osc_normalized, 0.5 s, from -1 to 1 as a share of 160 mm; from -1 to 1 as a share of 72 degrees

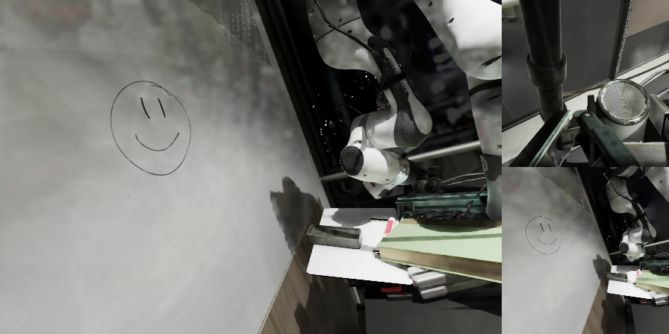R 136 -256 43, -45 -71 -55, -84 53 1, 55. Camera 204 602 419, 49 -86 -18, -83 -39 -39

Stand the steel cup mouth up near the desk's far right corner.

[0.045, 0.114, 0.302, 0.003, -0.009, -0.016, 0.68]
